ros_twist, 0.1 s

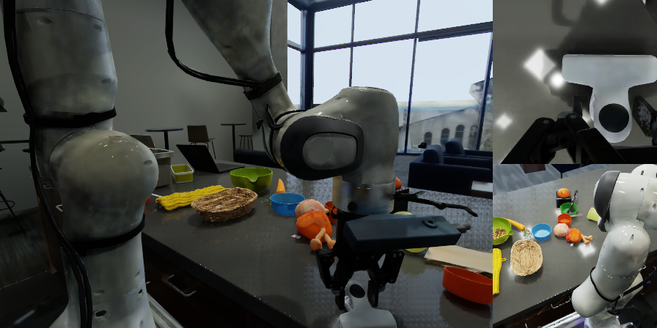R 275 -303 19, 0 0 -100, -71 70 0, 54. Camera -131 -426 335, 73 65 -19, 66 -75 -3

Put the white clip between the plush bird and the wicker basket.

twist: {linear: {x: 0.000, y: 0.000, z: 0.000}, angular: {x: -0.05, y: -0.01, z: 0.01}}
gripper: {position: 0.014}
